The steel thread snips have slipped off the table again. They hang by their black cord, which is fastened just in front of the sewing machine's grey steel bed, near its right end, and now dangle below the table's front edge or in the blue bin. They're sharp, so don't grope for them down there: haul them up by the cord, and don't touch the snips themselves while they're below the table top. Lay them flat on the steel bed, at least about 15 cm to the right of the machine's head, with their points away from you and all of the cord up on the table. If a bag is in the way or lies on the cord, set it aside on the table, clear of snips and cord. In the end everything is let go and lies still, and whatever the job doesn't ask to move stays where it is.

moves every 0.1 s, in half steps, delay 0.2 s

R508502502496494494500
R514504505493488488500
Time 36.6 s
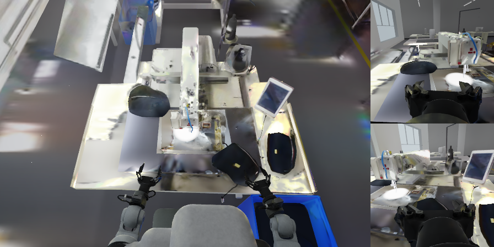C561 R585797339473529592596503527090e599754181 L452791345519526595598496481090e424771187

R535510514485476473500
R549516519478464461500
R563514525475458453500
R563510527475458453500
R561512527477458453500
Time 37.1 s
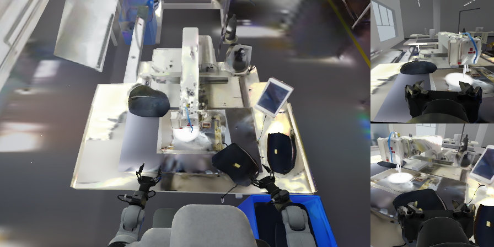C561 R593800342462550578586487550090e614745192 L452791345519526595598496481090e424771187

R557514525476458455500
R553518525474458455500
R551520525475458453500
R550530531475458453500
R552538535474458455500
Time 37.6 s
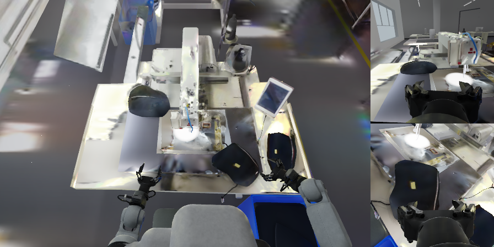C561 R606804347464579550554475580090e635722221 L452791345519526595598496481090e424771187

R550550533473458452500
R546558531473456450500
R533556520476462459500
R525548517480470467500
R516536509485480477500
